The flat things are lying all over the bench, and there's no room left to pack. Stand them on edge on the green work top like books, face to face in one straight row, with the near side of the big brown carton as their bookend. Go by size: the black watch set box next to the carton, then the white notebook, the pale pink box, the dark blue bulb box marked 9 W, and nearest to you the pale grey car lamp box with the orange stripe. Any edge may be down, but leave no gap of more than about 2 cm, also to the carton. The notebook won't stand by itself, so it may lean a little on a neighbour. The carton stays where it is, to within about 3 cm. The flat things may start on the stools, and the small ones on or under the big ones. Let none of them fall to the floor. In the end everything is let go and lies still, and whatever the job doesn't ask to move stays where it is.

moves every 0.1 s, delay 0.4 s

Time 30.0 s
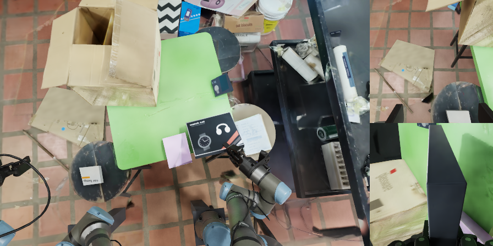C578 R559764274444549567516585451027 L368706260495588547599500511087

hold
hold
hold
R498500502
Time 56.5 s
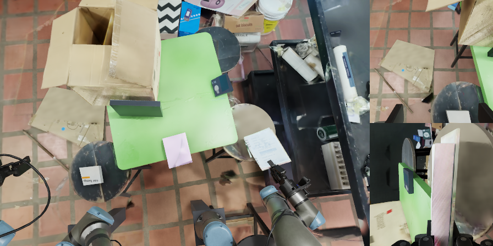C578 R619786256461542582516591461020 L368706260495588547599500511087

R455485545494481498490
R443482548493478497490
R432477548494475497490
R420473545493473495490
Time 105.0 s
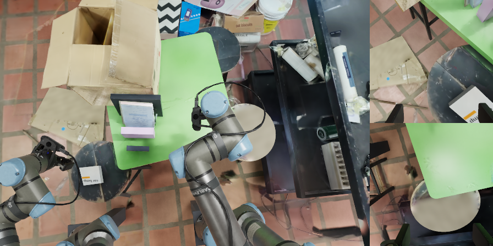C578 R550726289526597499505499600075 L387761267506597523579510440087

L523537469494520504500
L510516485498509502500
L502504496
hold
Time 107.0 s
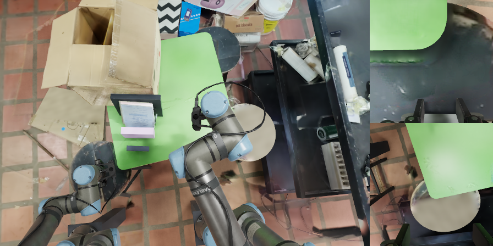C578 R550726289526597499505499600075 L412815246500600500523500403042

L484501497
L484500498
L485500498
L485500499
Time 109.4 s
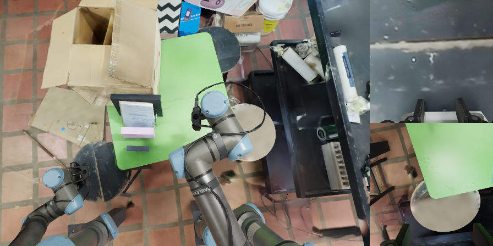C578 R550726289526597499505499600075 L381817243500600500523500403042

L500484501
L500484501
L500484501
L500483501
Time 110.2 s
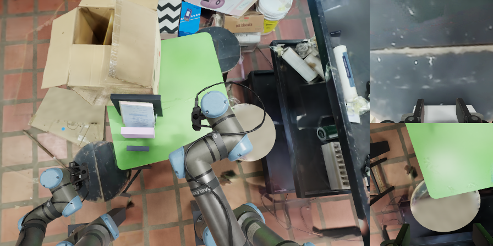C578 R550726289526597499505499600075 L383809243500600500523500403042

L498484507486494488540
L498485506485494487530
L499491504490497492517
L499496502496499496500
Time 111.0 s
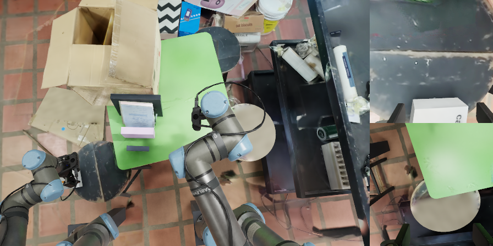C578 R550726289526597499505499600075 L383798245516597481528477407084

L481505508490486489500
L470506512485480483500
L461508513482474479500
L455511513480471476500
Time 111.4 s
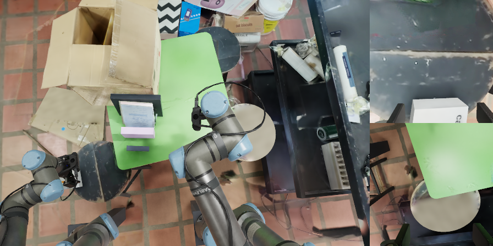C578 R550726289526597499505499600075 L383799245517597481529476407085

L450513511479469474500
L447514508480469473500
L448514505481471474500
L453514502484474477500
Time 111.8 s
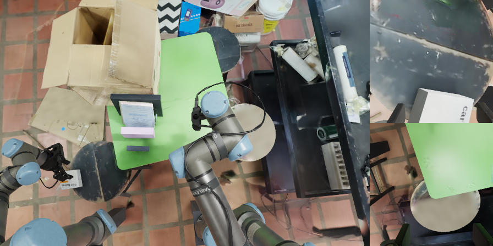C578 R550726289526597499505499600075 L372801250542586471544452424085

L463512501487480482500
L476508500492487489500
L489504500496495495500
L497502500
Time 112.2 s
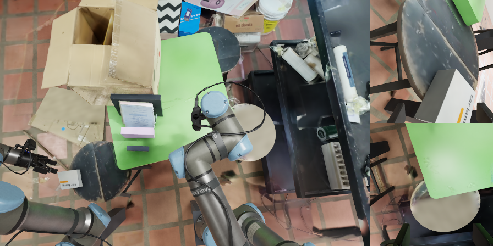C578 R550726289526597499505499600075 L354806253577559474546422458085

hold
hold
hold
hold
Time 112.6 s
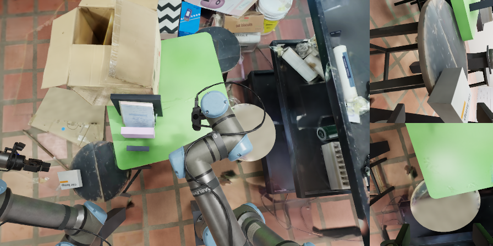C578 R550726289526597499505499600075 L346808253587546482540413473085

L500502497497499494500
L500504494493497488500
L500507491490496483500
L500507491490496483500
L500507491490497483500
L499506491490497483500
L499507491490497482500
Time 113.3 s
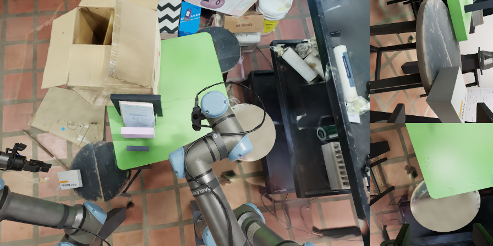C578 R550726289526597499505499600075 L346810252591537481532408478085

L499507491491496482500
L505505494494497489500
L511502497498498495500
L515500498
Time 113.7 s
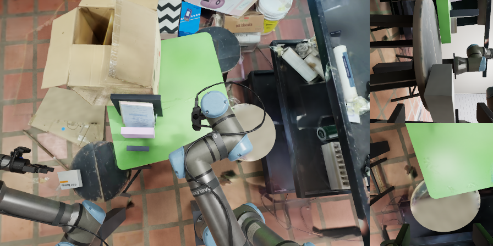C578 R550726289526597499505499600075 L345812249597514481513401492085

L515499498
L515499498
L516499499
L515499499
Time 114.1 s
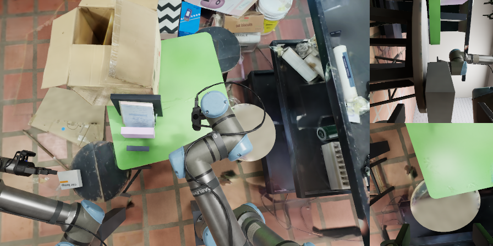C578 R550726289526597499505499600075 L348814247599500484500400500085

L515499498
L509499499
L509499499
L508499499
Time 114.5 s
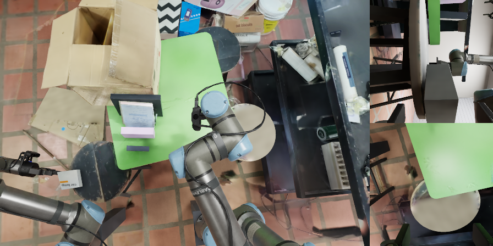C578 R550726289526597499505499600075 L352814246599500484500400499085

L510499499
L506499500500500501460
L503499500500500501460
L500499500500500500460
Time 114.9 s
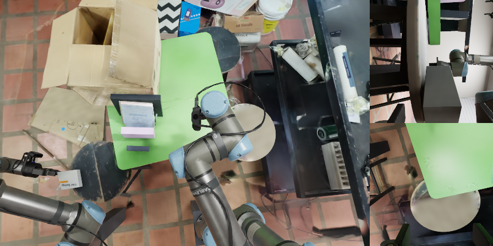C578 R550726289526597499505499600075 L357814245599500484500400499085

L500499500500500500460
L500499500500500500460
L500499500500500500460
L500499500500500500463
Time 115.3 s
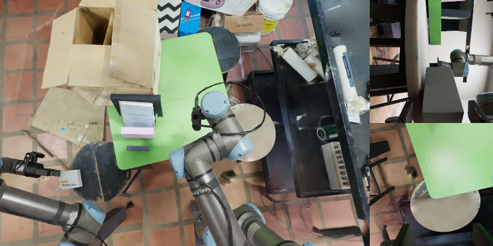C578 R550726289526597499505499600075 L359814245599500484500400499060

L500499500500500500463
L500500500500500500463
hold
hold
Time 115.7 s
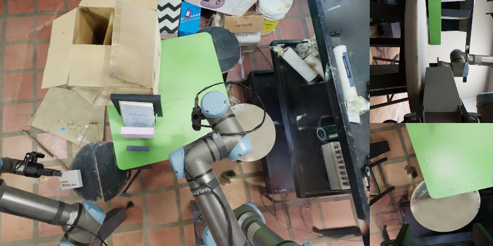C578 R550726289526597499505499600075 L359814245599500484500400499037

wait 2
L500495500
L500491500
L500487500502500499490
L500487500504501499490
L501487500510501497490
L502489500515502495490
L502490499518501493490
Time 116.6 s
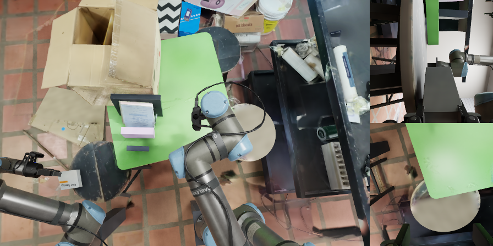C578 R550726289526597499505499600075 L359812245599500484500400499037

L502490499518502494490
L501494499511501496490
L500497500505501499490
hold
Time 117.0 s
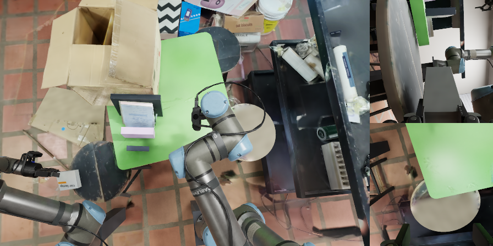C578 R550726289526597499505499600075 L359807245598497482495401486037

hold
hold
hold
L509497506502500500490
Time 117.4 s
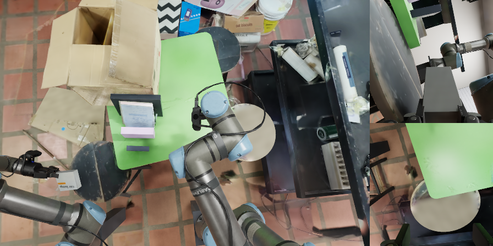C578 R550726289526597499505499600075 L360805244598495480490404474037

L533488520509499502490
L569476538520499505490
L603466547531499507490
L628461543538500507490
L641460529543501505490
L641462511544503503490
L627467496542504501490
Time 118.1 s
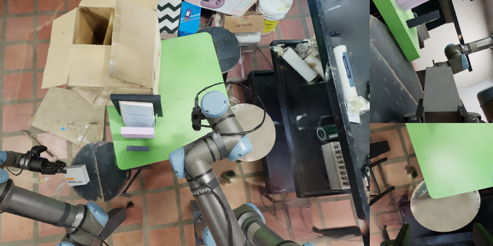C578 R550726289526597499505499600075 L375800252598501481493409459037

L600474486534504500490
L564483487523502499490
L528493492510501499490
L507498498
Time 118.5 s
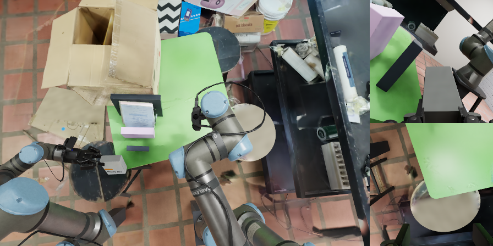C578 R550726289526597499505499600075 L425786260597515483495442419037

hold
hold
hold
hold
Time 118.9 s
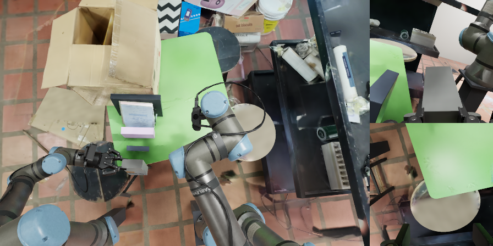C578 R550726289526597499505499600075 L446780255597518485492465407037

L501502502506499502490
L501503503512499504490
L502504503518499505490
L502504503519499505490
L503504503519498505490
L503504504518498506490
L502505504512499504490
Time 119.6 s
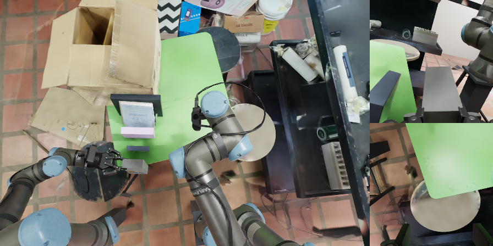C578 R550726289526597499505499600075 L447781256597521487493473404037

L501506503507500502490
L501507502
L501505501502500500490
L501505501
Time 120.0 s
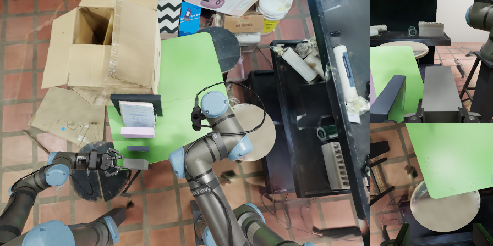C578 R550726289526597499505499600075 L448782257595529495496495400037

L500505501
L500506501
L501505501
L501504501
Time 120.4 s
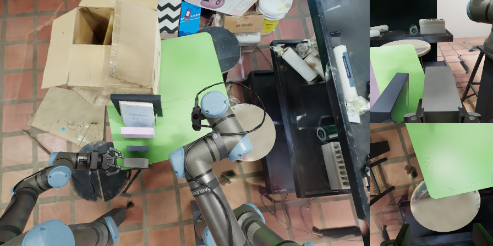C578 R550726289526597499505499600075 L448784258595530496496500400037

L501504500
L500503500
L500503500
L500503501
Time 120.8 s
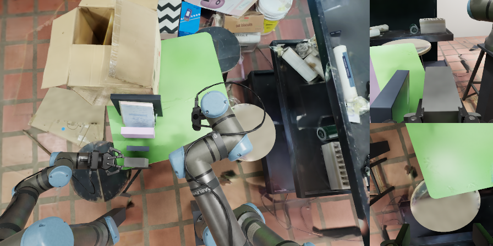C578 R550726289526597499505499600075 L448786259595530496496500400037

L500503501
L500503501
L500503501
L501503501
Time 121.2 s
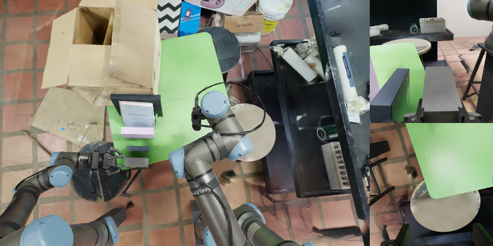C578 R550726289526597499505499600075 L448787259595530496496500400037

L501503501
L501503501
L500503501
L500503501
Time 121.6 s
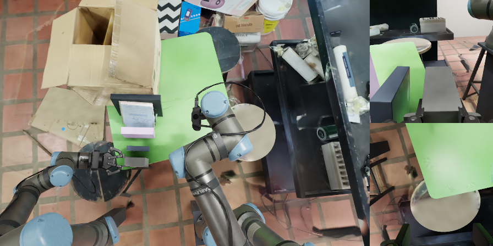C578 R550726289526597499505499600075 L448788259595530496496500400037

L500502500
hold
hold
hold
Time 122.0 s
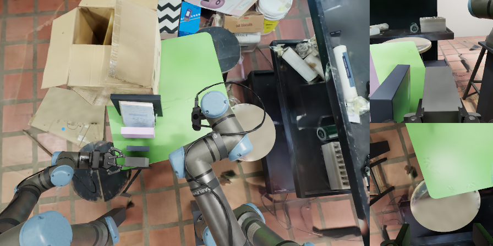C578 R550726289526597499505499600075 L448789259595530496496500400037

hold
L500500500500500500517
L500500500500500500517
L500500500500500500517
L500500500500500500513
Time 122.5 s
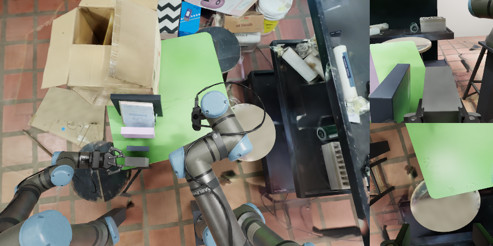C578 R550726289526597499505499600075 L448790260595530496496500400037

hold
hold
hold
hold
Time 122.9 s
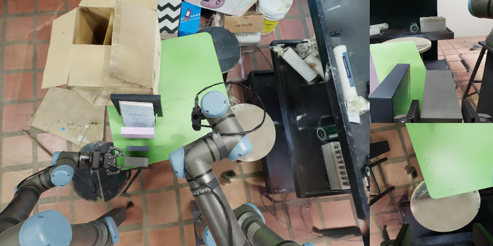C578 R550726289526597499505499600075 L448790260595530496496500400054

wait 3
L498496500
L495492500
L493488500
L492488501
L492488501
L491488501
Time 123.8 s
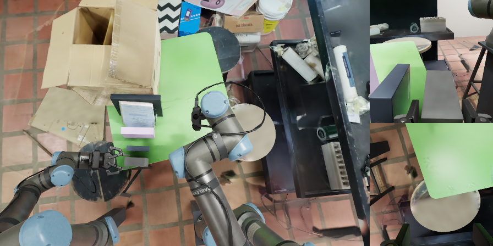C578 R550726289526597499505499600075 L448789259595530496496500400054

L492487500
L492487500
L497487499504502504500
L501488498507504507500
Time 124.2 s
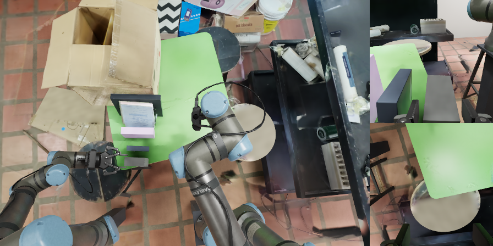C578 R550726289526597499505499600075 L445785260595530496496500400054

L505488497509506510500
L506488496509507509500
L506487496509507509500
L505487497509507509500
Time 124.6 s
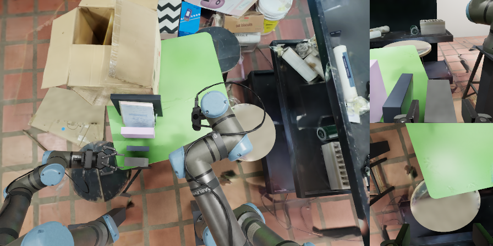C578 R550726289526597499505499600075 L443780260595532496495503400054

L503492498506504506500
L501496500503502503500
hold
hold
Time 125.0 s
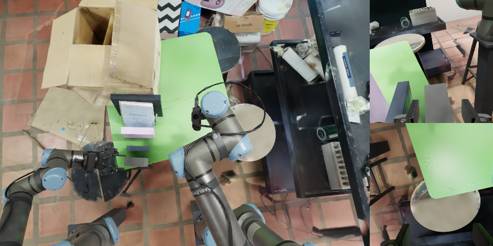C578 R550726289526597499505499600075 L445776258590543493486513402054

L503502495502504503500
L512510482508514510500
L521519466516529518500
L524526456524541526500
L520526458529548529500
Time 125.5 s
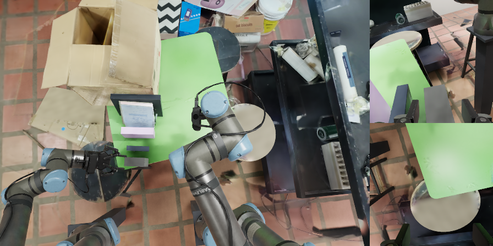C578 R550726289526597499505499600075 L446775258588547492483516403054

L514520467532548530500
L509511479531544526500
L506503490527534521500
L504499496518522513500
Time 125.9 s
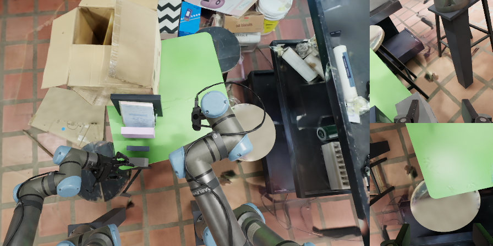C578 R550726289526597499505499600075 L451780248573564478452526416054

L502499499508510506500
L500500499502503501500
hold
hold
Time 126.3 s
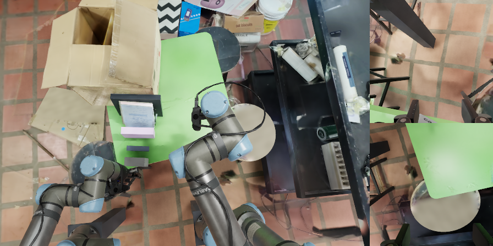C578 R550726289526597499505499600075 L455785239531593481408525472054

hold
hold
L500505502506501503500
L499510505511503506500
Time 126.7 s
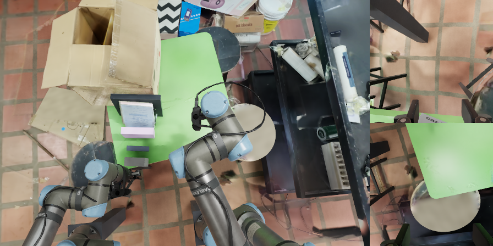C578 R550726289526597499505499600075 L455785238528595484405524478054

L499515506516504508500
L498515506516504508500
L499516505517504508500
L499515506517505509500
L499516506517505509500
L499515506516505509500
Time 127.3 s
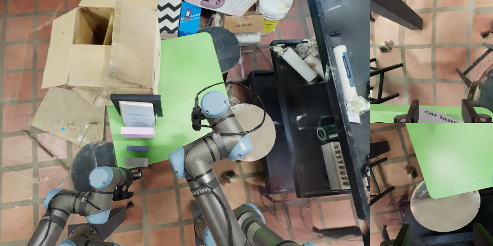C578 R550726289526597499505499600075 L455788240521598497403521484054

L498515505516504508500
L499515506517504508500
L498516505517504508500
L499515505516505508500
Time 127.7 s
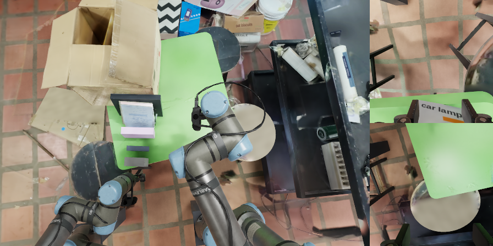C578 R550726289526597499505499600075 L455794243512598518401513494054

L499515505511503506500
L500515506506502503500
L500515507
L500515506
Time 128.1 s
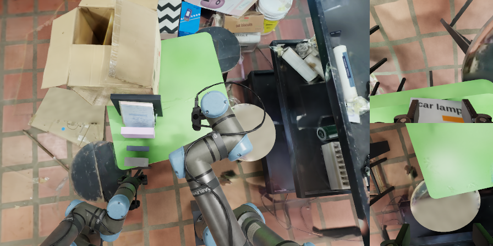C578 R550726289526597499505499600075 L455799245504592538400504501054

L500510509
L500505513
L500501516
L500501516
